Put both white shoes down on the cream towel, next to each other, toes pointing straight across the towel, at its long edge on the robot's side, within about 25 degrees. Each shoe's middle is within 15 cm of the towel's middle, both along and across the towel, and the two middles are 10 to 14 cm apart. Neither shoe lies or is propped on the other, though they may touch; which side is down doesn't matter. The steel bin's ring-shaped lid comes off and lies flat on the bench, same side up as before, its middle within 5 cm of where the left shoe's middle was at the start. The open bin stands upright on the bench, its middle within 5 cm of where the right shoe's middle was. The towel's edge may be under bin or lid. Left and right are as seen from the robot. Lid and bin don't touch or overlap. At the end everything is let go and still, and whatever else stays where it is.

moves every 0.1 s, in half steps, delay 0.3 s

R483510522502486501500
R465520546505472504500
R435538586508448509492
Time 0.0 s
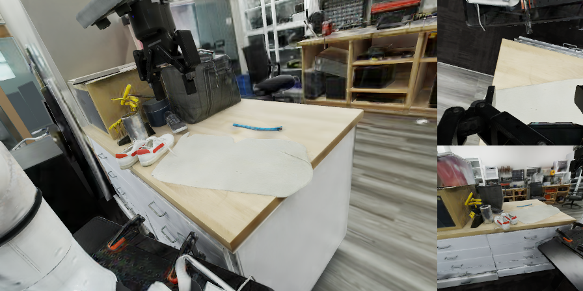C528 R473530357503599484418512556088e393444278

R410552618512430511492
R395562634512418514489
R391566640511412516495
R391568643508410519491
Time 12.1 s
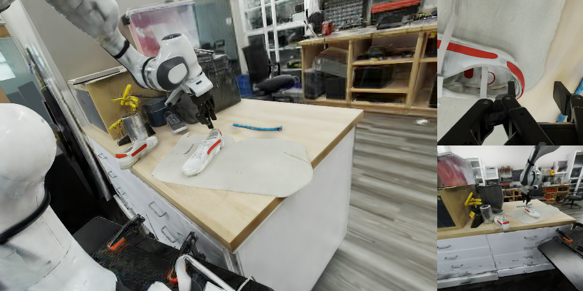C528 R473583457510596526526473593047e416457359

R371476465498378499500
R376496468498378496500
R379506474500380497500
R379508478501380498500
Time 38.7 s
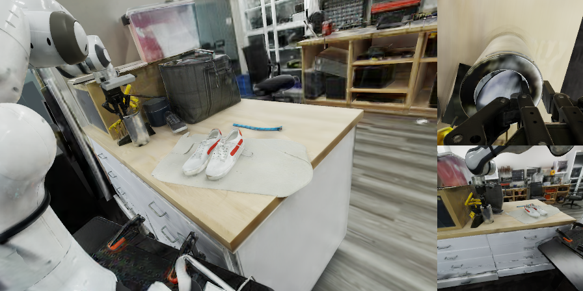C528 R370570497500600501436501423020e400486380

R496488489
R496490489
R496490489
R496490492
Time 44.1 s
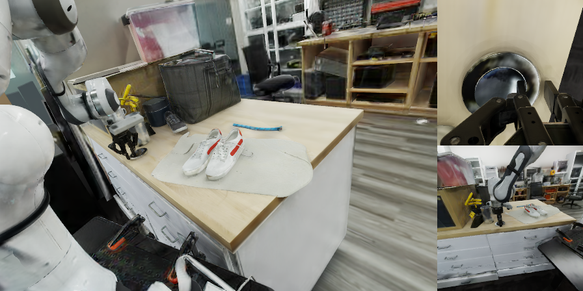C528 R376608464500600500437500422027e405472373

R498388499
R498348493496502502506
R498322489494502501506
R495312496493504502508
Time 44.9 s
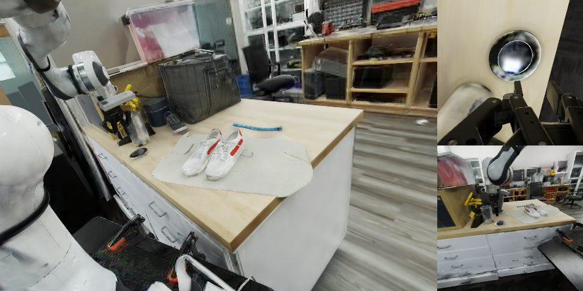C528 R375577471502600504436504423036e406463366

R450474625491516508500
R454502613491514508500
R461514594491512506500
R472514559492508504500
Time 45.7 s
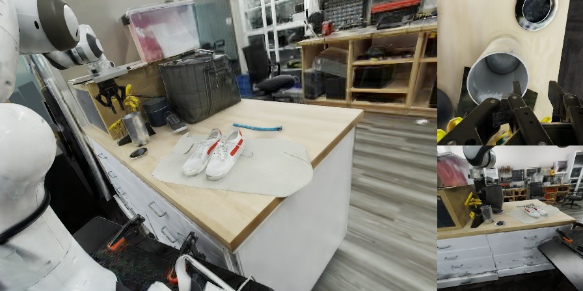C528 R369562494501600503427503431036e400480377

R494492491493500502500
R494496491
R495500494
R495502494
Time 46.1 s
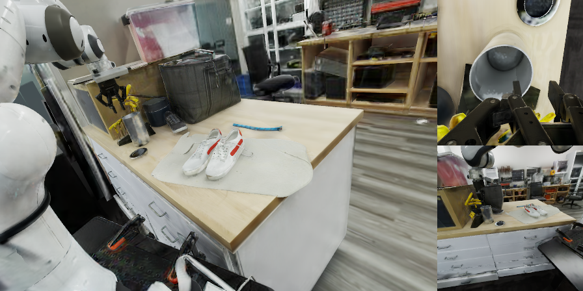C528 R368562496501600502427502432036e399484379

R497502498
hold
hold
hold
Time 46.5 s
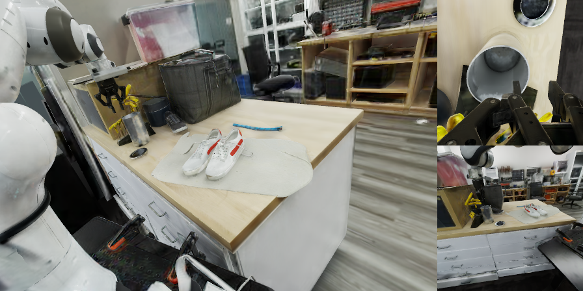C528 R368561496500600500427500432036e399485379

hold
hold
R504524498
R507550500
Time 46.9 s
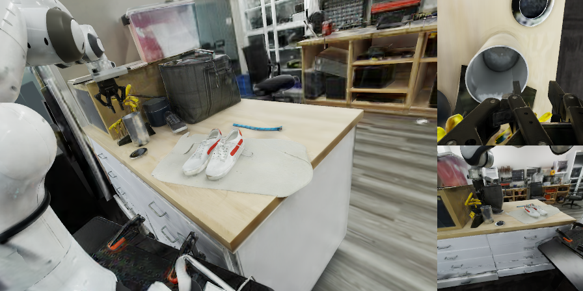C528 R368562496500600500426500432036e399485380

R507574500
R505588504
R502578501
R501564498
R501536498
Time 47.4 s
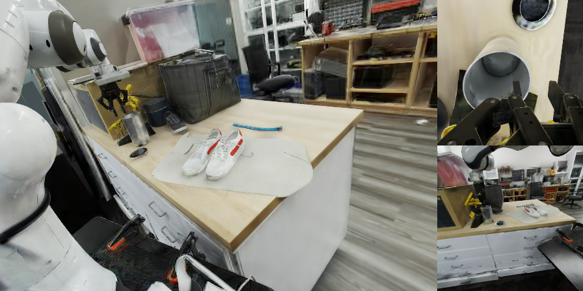C528 R368567495500600498427499432036e399487380

R503516500
R503504500504500501464
R503502502504500501464
R504502498504500501468
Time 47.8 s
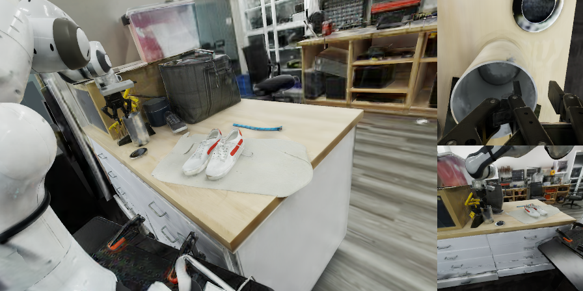C528 R368577495500600498427499432036e399489381

R503500492503498500478
R502500491500498500487
R500498490
R499498494
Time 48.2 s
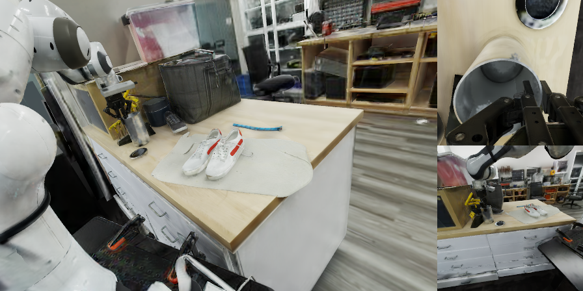C528 R369577496499600500427500432009e400489381

hold
hold
R499498504
R501498506
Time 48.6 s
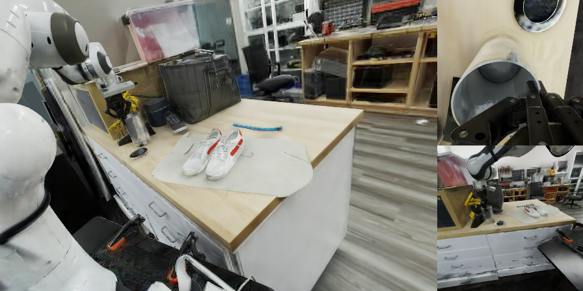C528 R369578494499600500427499432004e400487380

R501498506
R502498504
R502498504
R501498506
R499500504
R499500504
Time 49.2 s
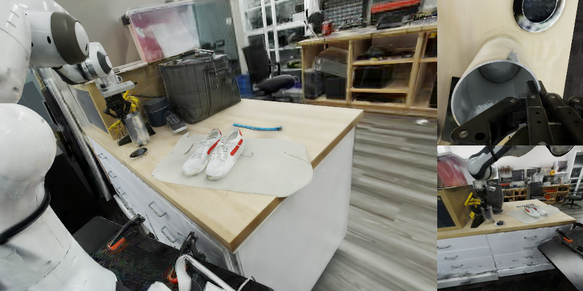C528 R369577494499600500427499431004e400486380

hold
R500480503
R500462503
R502432497
R507410488
R535422454
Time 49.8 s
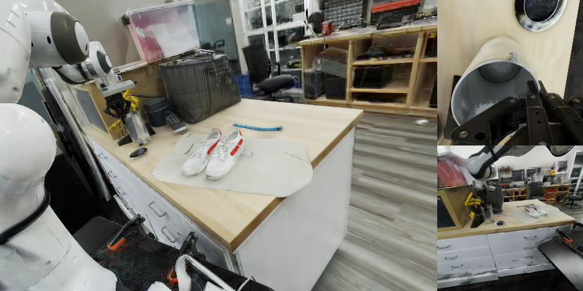C528 R369576495499600501427500431004e400486380

R560442425
R584474393493500500497
R596494374493500500497
R597504363
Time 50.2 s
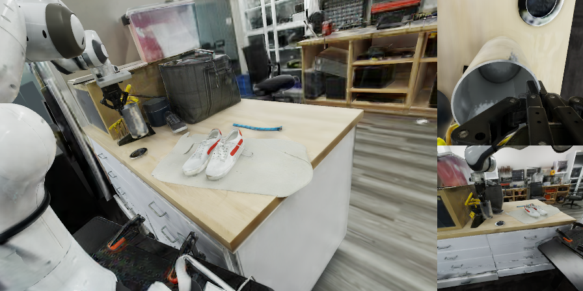C528 R370565496499600503427501432004e402481378

R595506356
R590506352
R589504354
R580508365
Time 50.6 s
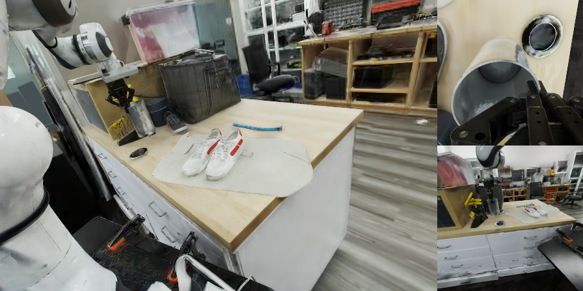C528 R384563484501600501428502431004e408467369

R572514376
R547532405501504506497
R524546433501504506497
R506548459501502506497
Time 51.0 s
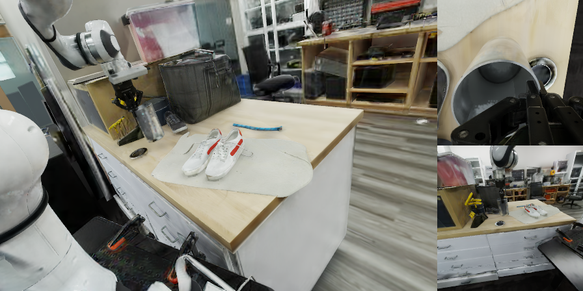C528 R399565468502600500428501431004e413456358

R495544476501502506497
R497534488501502506497
R498530496501504506497
R498526499502504504497
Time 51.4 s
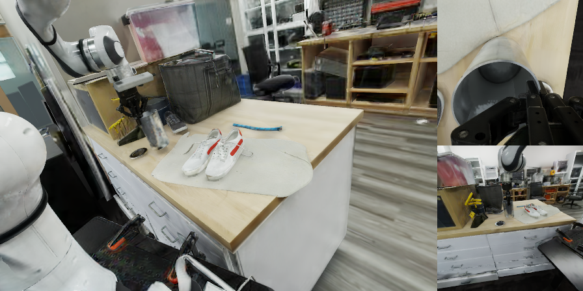C528 R403571459502600499428501431004e415452353

R500526500
R500524500
R503524500
R503520500
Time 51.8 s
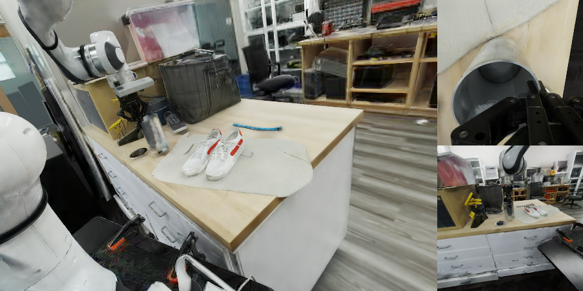C528 R403574458501600500428501430004e415452353

R503516502
R503510502500504503529
R503508502500504503529
R503506502500504503526
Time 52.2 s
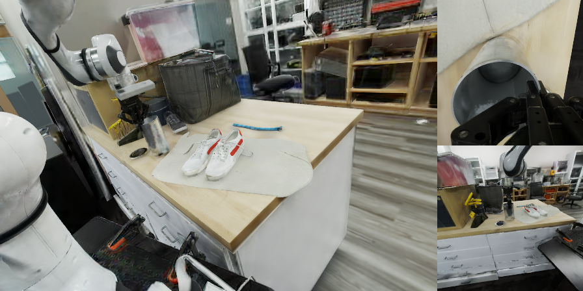C528 R403577458501600500428501431004e415453354

R503506500500504503517
R503476500500504503508
R498446499
R496404499499502502535
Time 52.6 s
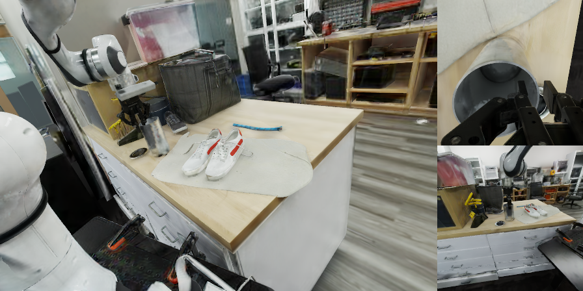C528 R403577458501600500428501431029e415453354

R495370494497500500535
R494372488496500502540
R492386484495498504540
R491430483493498502534
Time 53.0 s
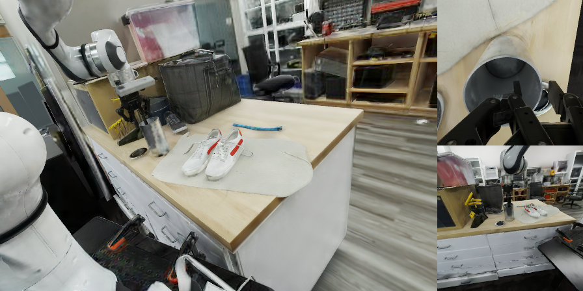C528 R404571460501600502427502432040e415451352

R492466484493498502525
R492490487493500502517
R492498487493500502508
R492498487493500502500
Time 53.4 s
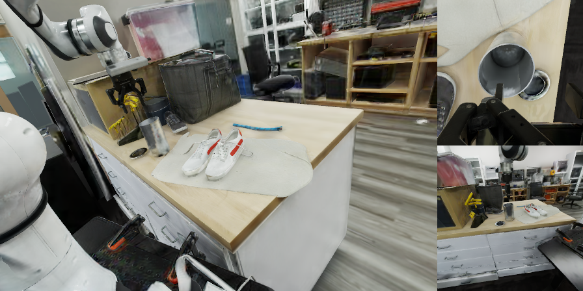C528 R404555460501600503427503432076e414447346

R492498487493500502500
R494498491495500504500
R495496496
R498496499
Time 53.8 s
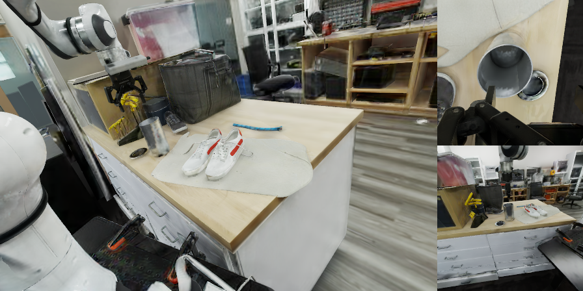C528 R404555459501600502427502432088e413447345

hold
hold
hold
hold
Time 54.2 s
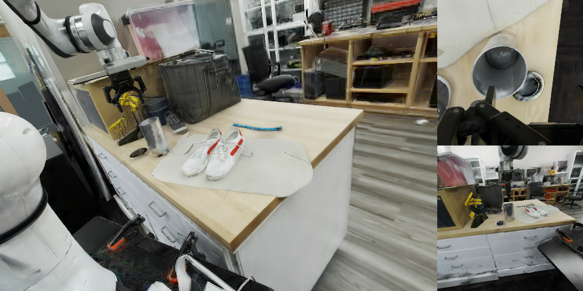C528 R403555458500600500427500432088e413447345

hold
hold
hold
hold
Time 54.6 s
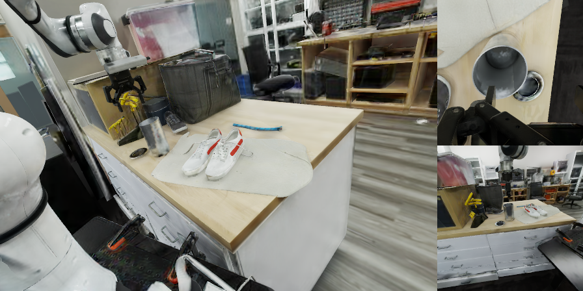C528 R403554458500600500427500432088e414447345

hold
hold
hold
hold
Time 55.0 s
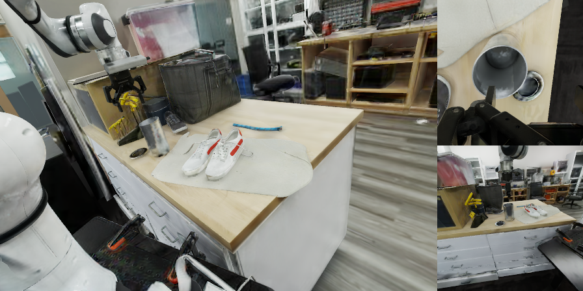C528 R403554458500600500427500432088e414447345

hold
hold
hold
hold
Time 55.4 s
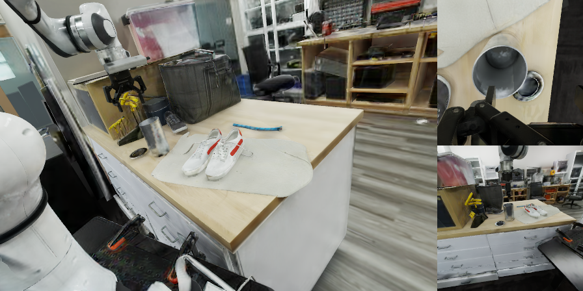C528 R403554458500600500427500432088e414447345

done
